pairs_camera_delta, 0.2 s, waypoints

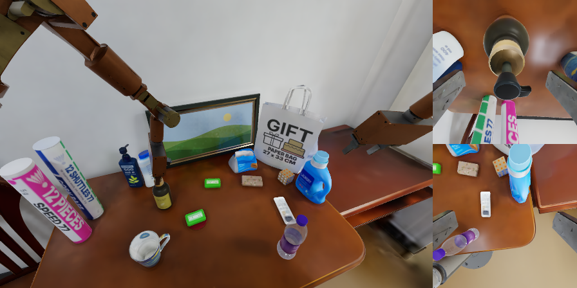R 448 21 553, -16 56 81, 98 2 18, 84. L -238 123 698, -19 82 53, 38 56 -73, 70. Base. Camera 716, 0 -79 -61

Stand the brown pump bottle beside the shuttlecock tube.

R: position x=+0 y=+0 z=+0 rotation rx=+0.2 ry=+0.0 rz=-0.2 grip=-1 | L: position x=+0 y=+7 z=+8 rotation rx=-0.2 ry=+0.1 rz=+0.2 grip=+1 | base forward=+0 left=+0 turn_left=+0.0
